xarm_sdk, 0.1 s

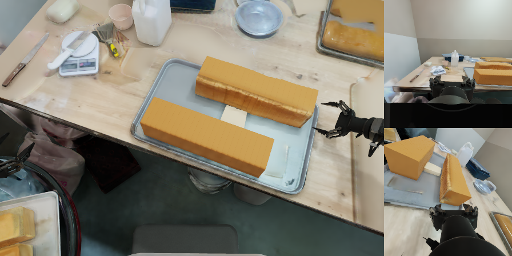R 583 -486 65, 57 54 -62, 82 -33 47, 89. L 420 458 219, 90 -36 -26, -36 -93 3, 89. Camera 115 -34 935, 43 0 -90, 1 -100 0
right.set_servo_cartesian([583.0, -485.7, 64.8, 143.3, -38.9, 93.3])
right.set_gripper_position(850)
left.set_servo_cartesian([419.6, 457.9, 219.1, 174.5, -74.7, -15.9])
left.set_gripper_position(850)

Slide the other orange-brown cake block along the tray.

right.set_servo_cartesian([590.1, -487.2, 63.6, 143.3, -38.6, 93.0])
